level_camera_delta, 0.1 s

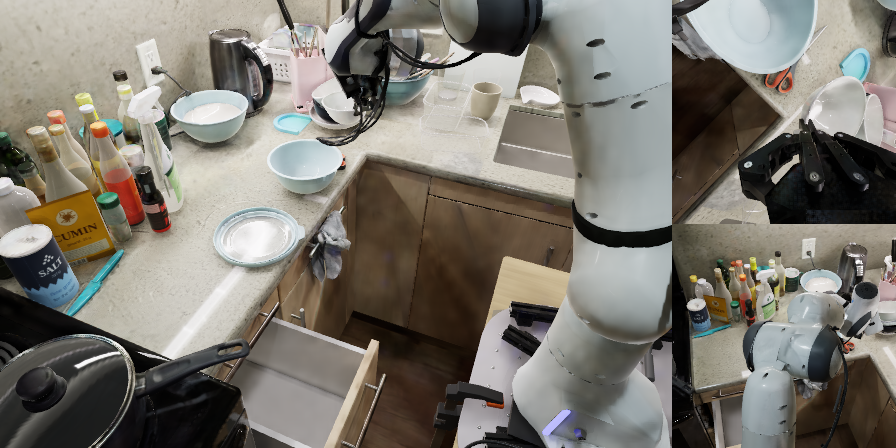R 54 512 1045, -17 91 37, -41 -41 82, 4. Camera 674, 0 65 76, 100 0 0

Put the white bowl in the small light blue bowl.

R482500461499496500496
